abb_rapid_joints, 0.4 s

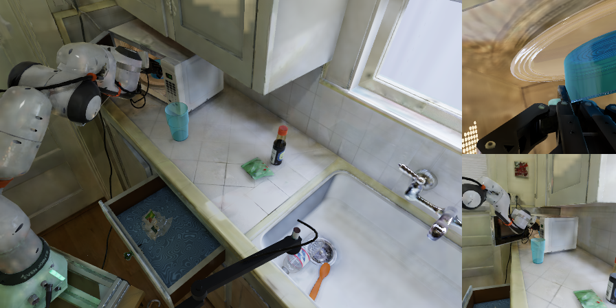R joints -5 52 21 -71 -95 148 111, 900 100 114, 80 -28 -54, 46 86 23, 6. Camera -113 -658 827, 64 27 -72, 40 -92 1
MoveAbsJ [-4.8,51.6,20.7,-70.7,-94.9,147.9,111.5], vmax, fine, tool0;
g_MoveTo 6.4;

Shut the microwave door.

MoveAbsJ [-4.9,51.2,20.7,-71.4,-94.8,147.6,111.2], vmax, fine, tool0;
g_MoveTo 20.2;
